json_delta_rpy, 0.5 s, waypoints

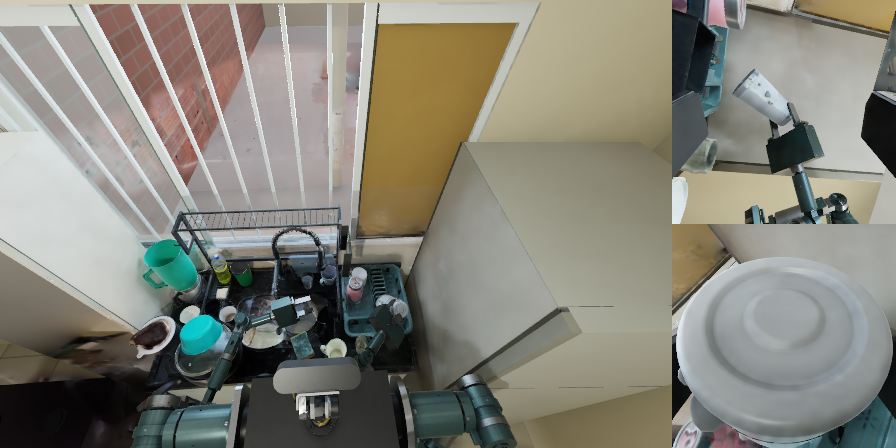R 398 -319 413, 73 -60 -32, -67 -53 -52, 74. L 461 61 366, 25 -97 6, 17 11 98, 79. Camera -73 -21 1544, 65 -4 -76, -6 -100 1

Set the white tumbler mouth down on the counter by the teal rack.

{"right": {"position": {"x": -110.2, "y": -10.7, "z": -31.1}, "rotation": {"roll": -13.1, "pitch": 30.8, "yaw": -11.4}, "grip": 0.40}, "left": {"position": {"x": -0.5, "y": 0.2, "z": -2.4}, "rotation": {"roll": 0.0, "pitch": 0.1, "yaw": 0.1}, "grip": 1.00}}
